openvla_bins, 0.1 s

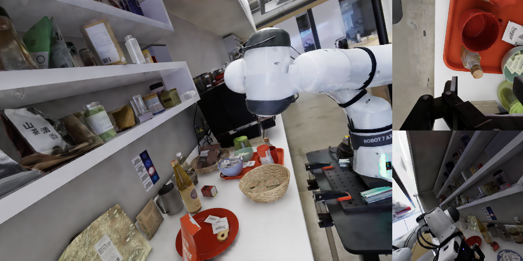R 377 -54 1075, 27 85 44, -95 15 29, 70. Camera 552, -37 -91 -20

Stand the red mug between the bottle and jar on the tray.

128 128 128 128 128 128 255
